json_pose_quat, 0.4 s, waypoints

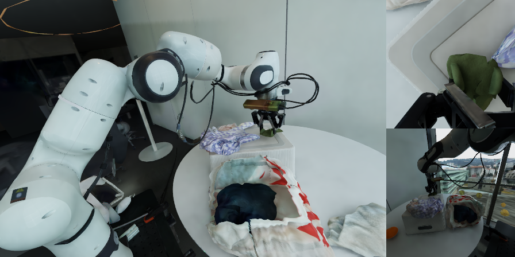R 758 60 191, 1 0 -100, -26 97 0, 55. Camera 190 -397 564, 37 84 -39, 86 -47 -20
{"arm": {"position": [0.758, 0.060, 0.191], "rotation": [0.006, -0.132, 0.991, 0.001], "gripper": 0.055}}

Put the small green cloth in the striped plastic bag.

{"arm": {"position": [0.725, 0.038, 0.262], "rotation": [-0.001, -0.134, 0.991, -0.002], "gripper": 0.017}}
